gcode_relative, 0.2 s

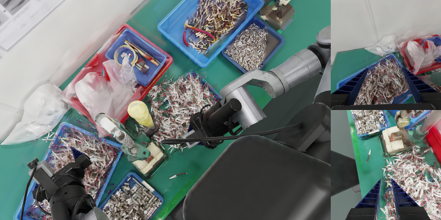R 181 -106 83, 11 51 -85, 97 -25 -2, 31. L 431 220 216, 78 -12 -61, -17 -99 -2, 103. Camera 197 8 1007, 13 -14 -98, -74 -67 0

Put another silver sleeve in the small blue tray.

T1 G91 G1 X-13.6 Y25.2 Z-3.3 A2.0 B-0.8 C3.0 S30.8
